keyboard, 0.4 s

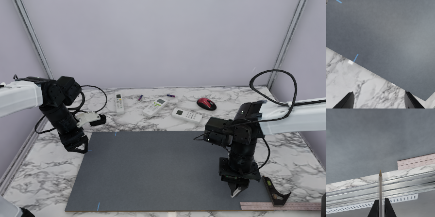R 197 572 298, -1 96 -26, 97 -5 -23, 7. L -281 535 447, 14 99 9, 54 0 -84, 61. Camera 656, -1 65 76, 100 1 0

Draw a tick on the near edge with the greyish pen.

R> d7 f11 w1 k2 x7
